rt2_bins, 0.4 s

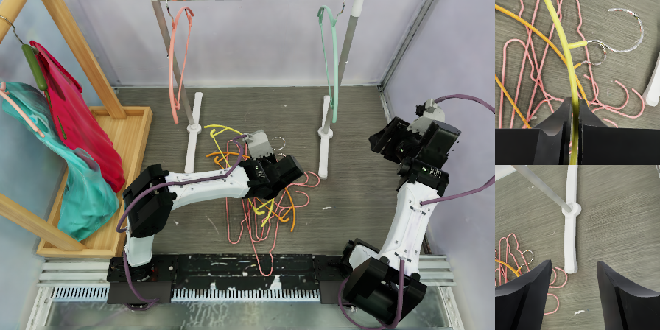R 291 -377 258, 88 2 -47, -16 -93 -34, 49. L 280 -74 134, 82 0 -57, 19 -94 28, 6. Camera -169 -21 941, 49 1 -87, 0 -100 -1

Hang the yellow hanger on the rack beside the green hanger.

0 128 128 128 128 128 128 108 128 128 129 127 128 127 255
